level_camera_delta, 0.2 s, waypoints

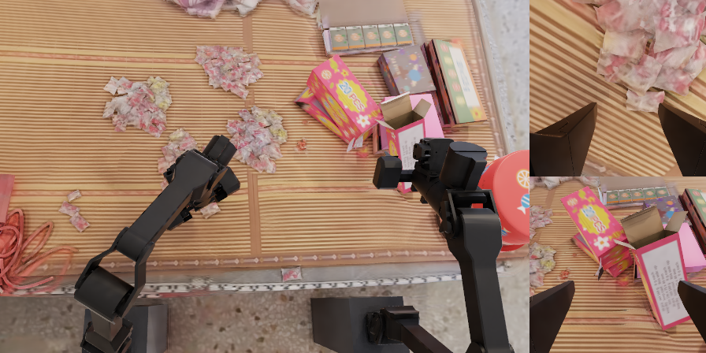R 388 757 280, -4 69 72, 100 1 4, 86. L -41 956 210, -2 100 -3, 83 4 55, 51. Camera 1012, 11 95 28, 99 -12 0

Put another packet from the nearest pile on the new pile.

R500500500500500500500 L525517503500504500499
